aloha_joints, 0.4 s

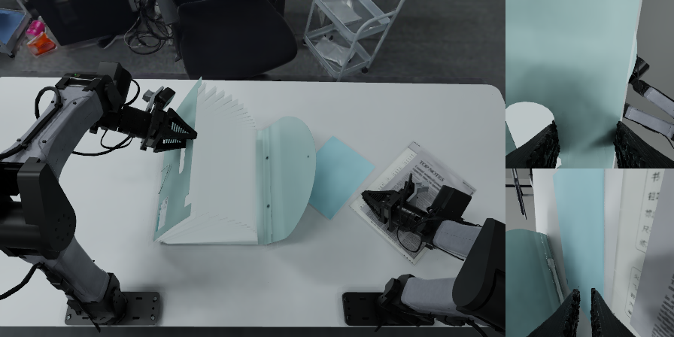R joints -29 84 17 7 -58 35, 266 -297 38, 65 60 -47, -36 -31 -88, 12. L joints -3 105 85 -68 62 -4, 335 144 197, -4 -88 -48, 1 -48 88, 42. Camera -33 15 809, 44 -2 -90, 0 -100 2
[-0.048, 1.825, 1.483, -1.184, 1.075, -0.072, 0.45, -0.513, 1.468, 0.298, 0.118, -1.008, 0.617, 0.12]

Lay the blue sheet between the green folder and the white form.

[-0.048, 1.825, 1.483, -1.184, 1.075, -0.072, 0.00, -0.518, 1.445, 0.322, 0.068, -1.018, 0.600, 0.13]
